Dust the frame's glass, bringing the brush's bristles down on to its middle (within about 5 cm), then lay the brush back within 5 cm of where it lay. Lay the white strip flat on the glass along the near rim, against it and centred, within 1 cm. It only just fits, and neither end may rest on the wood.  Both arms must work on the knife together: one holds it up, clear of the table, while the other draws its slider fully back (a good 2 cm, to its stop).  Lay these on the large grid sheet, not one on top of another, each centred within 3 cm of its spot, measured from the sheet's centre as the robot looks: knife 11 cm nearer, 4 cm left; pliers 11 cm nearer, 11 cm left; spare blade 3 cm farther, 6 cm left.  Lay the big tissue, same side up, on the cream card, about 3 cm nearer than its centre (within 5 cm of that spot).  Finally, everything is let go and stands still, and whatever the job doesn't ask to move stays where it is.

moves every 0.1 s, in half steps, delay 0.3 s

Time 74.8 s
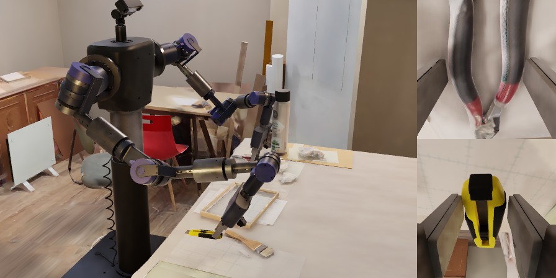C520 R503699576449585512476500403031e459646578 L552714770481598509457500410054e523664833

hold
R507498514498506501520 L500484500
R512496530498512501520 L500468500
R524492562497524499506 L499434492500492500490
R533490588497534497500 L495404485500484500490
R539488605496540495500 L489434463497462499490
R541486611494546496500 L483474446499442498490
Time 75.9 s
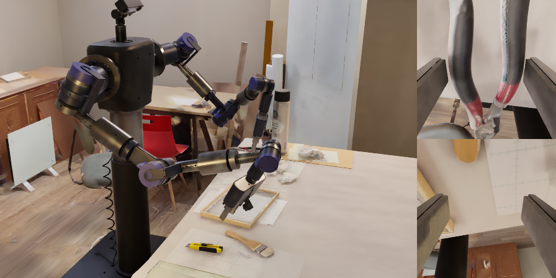C520 R514695604460588526439496421051e463649592 L549698762480598502492500400054e524664823

R540488615494548496500 L493496426500438500490
R542488614494548496500 L498498420498440501490
R542486614496548495500 L504498416497438499490
R542486613496546495500 L511498409499438498490
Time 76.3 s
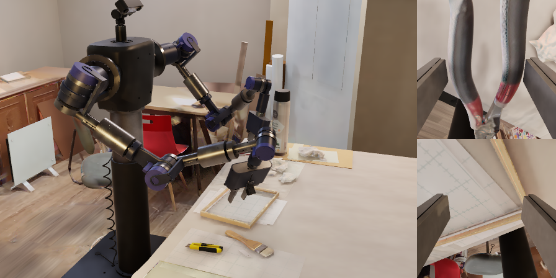C520 R523693628475590535413495450051e463653609 L546697749481598492540501409054e516669810

R542486613494546496500 L514498406500440500490e472492421
R542486614494546496500 L515498404498440501490e474488424
R540486615496540495500 L513498415498448501490
R538488616497536497500 L512498430500458500490
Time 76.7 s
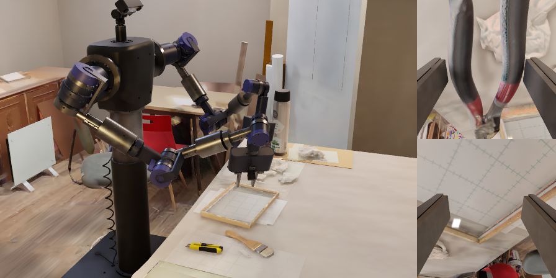C520 R533690652491593537401496487051e462655627 L547697730487598484579500439054e511669796

R535492613497526497500 L507498453500472500490
R533496611497516497500 L503496471499484498490
R524500593499508498500e512474528 L502498489500492500490e516494509
R516500577e516476509 Le524496521
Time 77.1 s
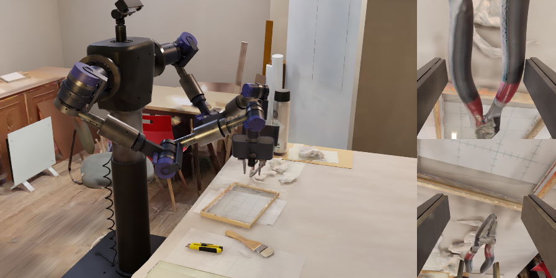C520 R542688676505594534402498518051e460652644 L550697714494598480596500471054e507667784

R512502547
R509500526
R505500513
Le507500508
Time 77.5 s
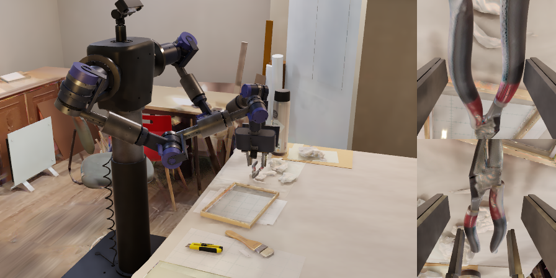C520 R546688694508594533403500523051e462647651 L550696711495598480597501477054e509666784

Le507500508
hold
hold
hold
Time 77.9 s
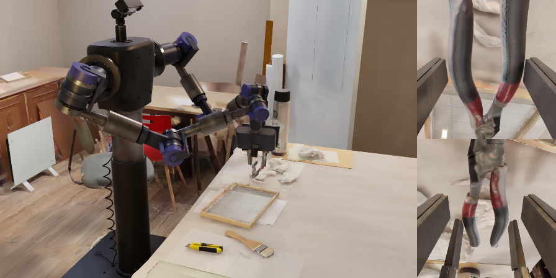C520 R547688697508594533403500523051e462646652 L550696711495598480597501477054e509666785

hold
R499508496
R498518494
R499530496
R499538498e499516479
R497530499e502512476
R501520496
R499510498
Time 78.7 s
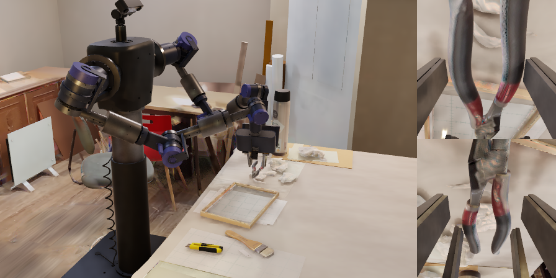C520 R547692697508594533403501523051e461647651 L550696711495598480597500477054e510666785

hold
hold
hold
hold
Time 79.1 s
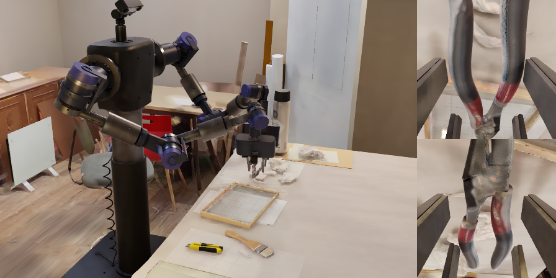C520 R547696697508594533403500523051e461649649 L550696711495598480597500477054e510666785

R500500500500500500460
R500500500500500500460
R502500499500500500465
R502500499500500500465
R500500500500500500465
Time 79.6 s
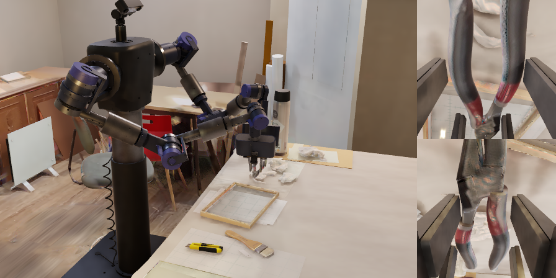C520 R547696697508594533403500523035e461650649 L551696711495598479598500478054e510666785

hold
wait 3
L500500500500500500523
L499500498500500500522
L500500500500500500514
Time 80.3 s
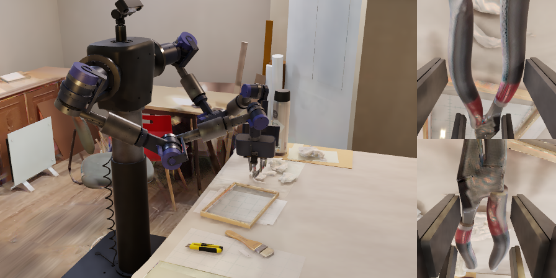C520 R547696697508594533403500522035e461650649 L551696711495598479597500478054e510666785

hold
hold
hold
L501488504
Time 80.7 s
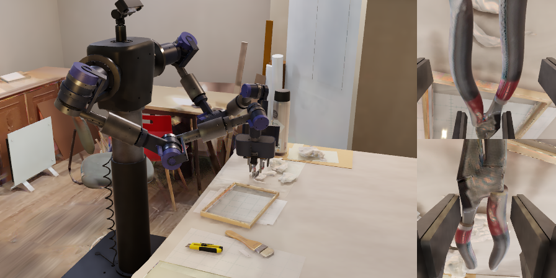C520 R547697697507594533403500523035e461650649 L550696711495598479597500477075e510665785

L501474508
R496500482 L498460537506506498500
R492500465 L497450563511514494500
R477502430500486500490e498526446 L492468586516522492500
R466502402500474500490e499532424 L488490599521526493500
R457504384498462501490 L490498586517522494500
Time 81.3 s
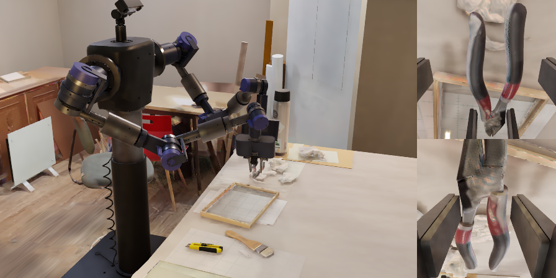C520 R546696694508594533403500523035e461651646 L550689717495598482596500473075e512665786

R450504382499448503490 L490498569513518495500
R449504380501442502490 L495498546509512497500
R449504380500442500490 L497500529506508498500
R447504379498442501490 L498500513
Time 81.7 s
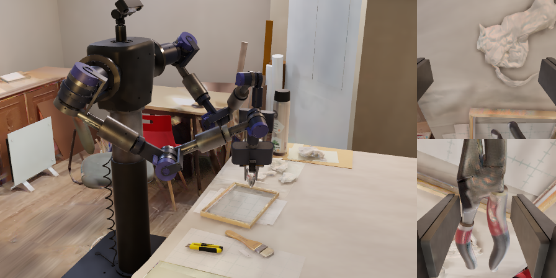C520 R538696674499594534400500497035e460656632 L548686735499600495590499457075e515665792

R447502379498440501490
R449502380500440500490
R449504380501440502490
R447504379498440501490e487498433
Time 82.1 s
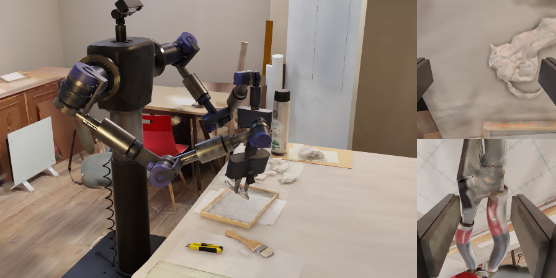C520 R526697648483594530413500451035e461657614 L547686740500600499588500452075e515666795

R449502380498442501490e481500435
R450504382498446501490 Le509496507
R450504382498448501490 Le510496509
R461514401498466501490
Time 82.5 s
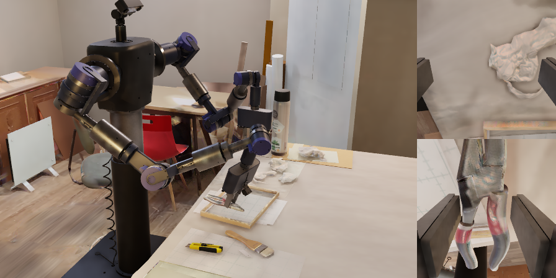C520 R515698622471594519446500416035e458657598 L547686740500600499588500452075e516666796

R472526421500484500490
R482524449500494500490
R491518469
R496510489
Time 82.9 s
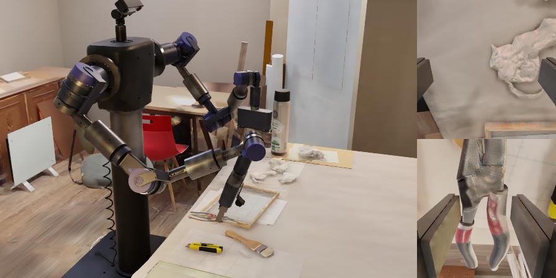C520 R506700600467594508475500403035e453657584 L547686741500600499588500452075e516666797

R499502496
hold
hold
R500514500
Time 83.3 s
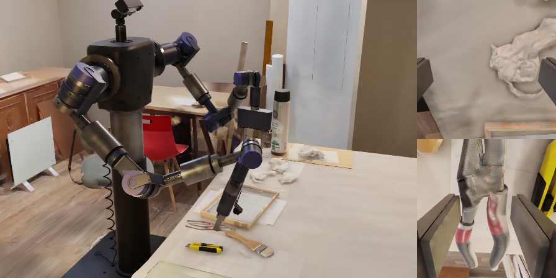C520 R505703594467594508477500403035e450657580 L547686741500600499588500452075e516666797

R500528500
R498540501
R498546501
R498534501
R498520501
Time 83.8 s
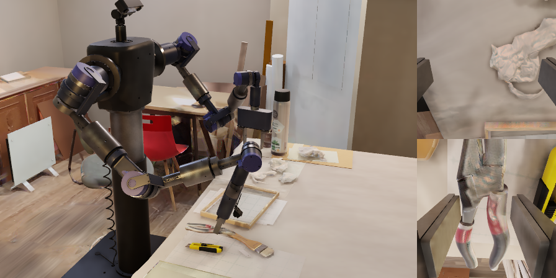C520 R505707594467594508476500403035e449658580 L547686741500600499588500452075e517666797

R500510500
hold
hold
hold
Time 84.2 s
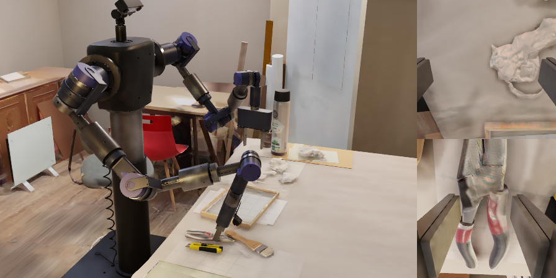C520 R504713594467594508476500403035e447660580 L547686741500600499588500452075e517666797

R500500500500500500514
R500500500500500500511
R500500500500500500506
hold
hold
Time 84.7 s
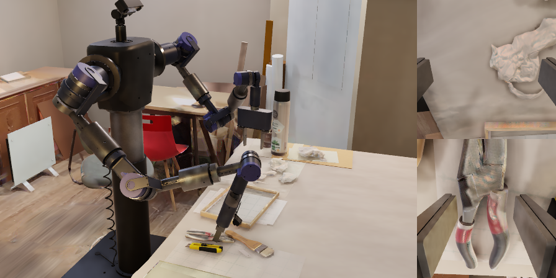C520 R504713594467594508477500403044e447660580 L547686741500600499588500452075e517666797

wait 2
R500484500
R500466500
R500454468503498508500
R500446439503496516500
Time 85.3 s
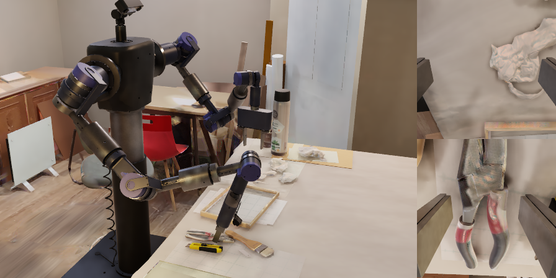C520 R504713594467594508477500403047e447659580 L547686741500600499588500452075e517666797

R500474426502496516500
R498506422504496518500
R499528454501498510500
R502540487
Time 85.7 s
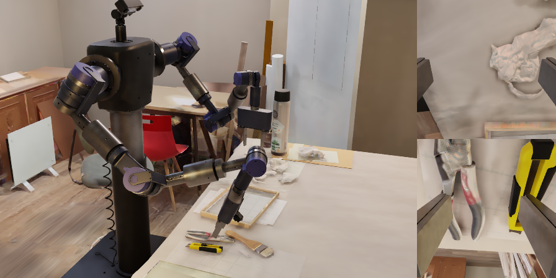C520 R504704586459591509479500402047e452654577 L547686741500600499588500452075e517666797

R499536498
R498528501
R500514500e502506512
Re503504509
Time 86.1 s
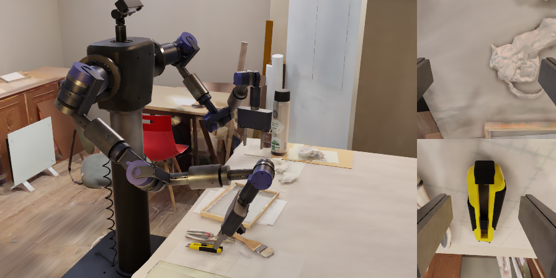C520 R504710577454589509481499402047e454650575 L547686741500600499588500452075e517666797

hold
hold
hold
hold
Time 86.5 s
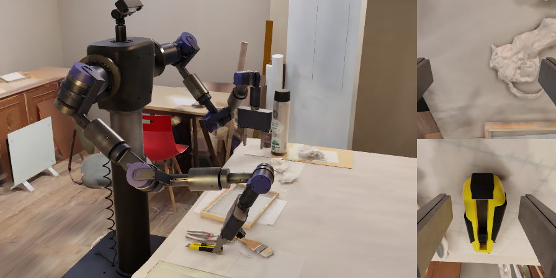C520 R504712577454589508481499402047e454651577 L547686741500600499588500452075e517666797

hold
R498502501501498502460
R497500503501498502460
R499500503500500500469
R500502500500500500470
R500500500500498500470
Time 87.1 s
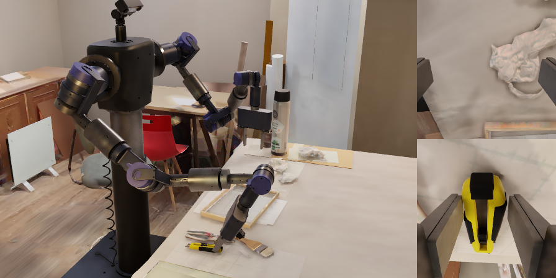C520 R503713577454588509481500402031e454651577 L547686741500600499588500452075e517666797

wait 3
R500484500
R500466500
R499468492500506500490
R497476486500510500490
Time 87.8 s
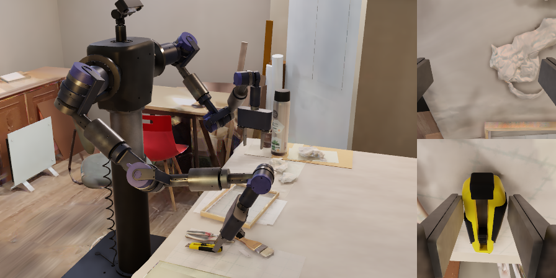C520 R503712578453588508482500402031e454651577 L547686741500600499588500452075e517666797

R499506490500506500490
R498534494
R499532498
R500522500
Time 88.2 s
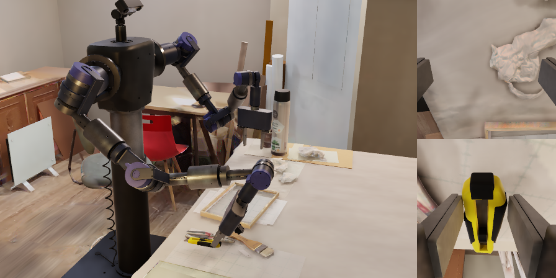C520 R503708576453588510478499402031e454650575 L547686741500600499588500452075e517666797

R500510500
hold
hold
hold
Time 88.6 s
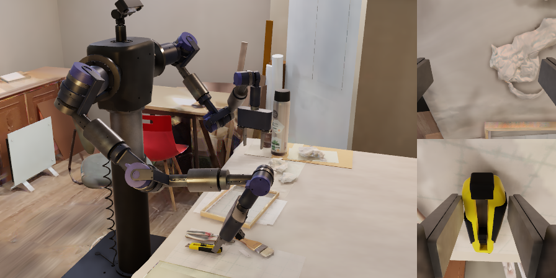C520 R503712575454588510477500403031e454651576 L547686741500600499588500452075e517666797

R500500500500502500516
R500500500500502500516
R500500500500500500509
hold
hold
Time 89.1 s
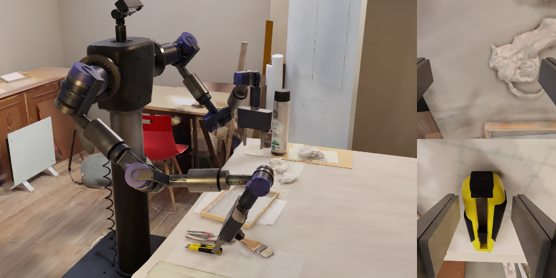C520 R503712575454588510477499403042e454651576 L547686741500600499588500452075e517666797

hold
R500488500
R500476500
R491452499500500494500
R482430498498500488500
R459432491493500475500
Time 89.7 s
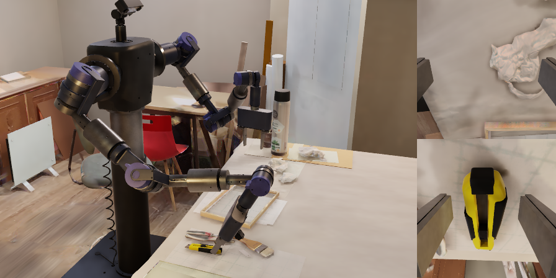C520 R503712576453588510477499403046e453651575 L547686741500600499588500452075e517666797

R440440487491500463500
R444456486493500467500
R452470489493500473500
R466482493496500482500
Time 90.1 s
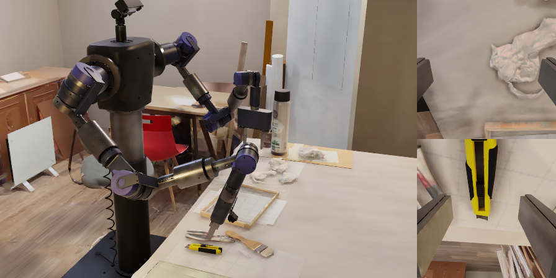C520 R497697575468594507477500403046e444655569 L547686741500600499588500452075e517666797

R479490495499500490500
R490496497
hold
hold
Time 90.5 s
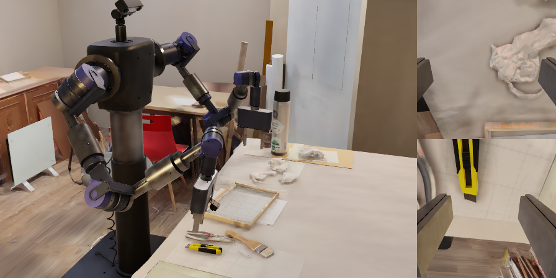C520 R488691573485599504477500403046e429661563 L547686741500600499588500452075e517666797

hold
hold
hold
hold
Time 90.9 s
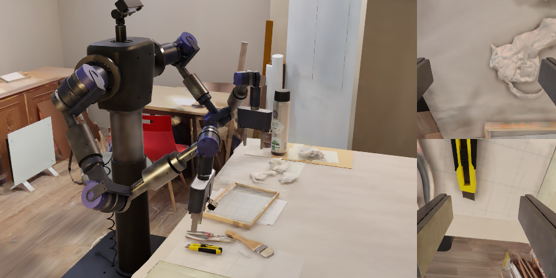C520 R488691573486599504477500403046e428661562 L547686741500600499588500452075e517666797

hold
hold
hold
hold
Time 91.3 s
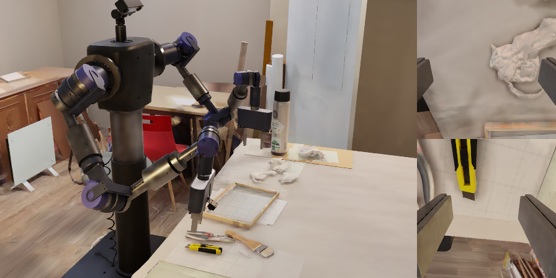C520 R488691573486599504477500403046e428661562 L547686741500600499588500452075e517666797

hold
hold
hold
hold
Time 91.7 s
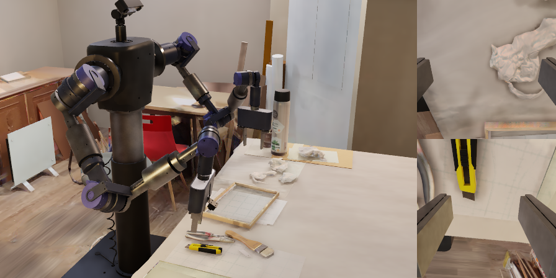C520 R488691573486599504477500403046e428661562 L547686741500600499588500452075e517666797

done
